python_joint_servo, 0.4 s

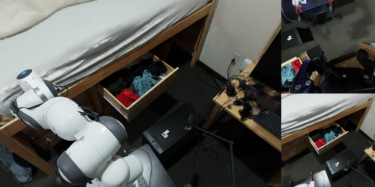R joints 0 -10 14 -127 0 107 29, 432 108 -118, -17 -8 -98, 27 96 -13, 88. Camera -222 15 855, 48 -30 -82, -53 -85 0
arm.servo_j([0.002, -0.172, 0.248, -2.217, 0.007, 1.872, 0.507])
arm.gripper.move(0.088)

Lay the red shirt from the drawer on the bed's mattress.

arm.servo_j([-0.123, -0.069, 0.147, -2.292, -0.102, 2.108, 0.586])
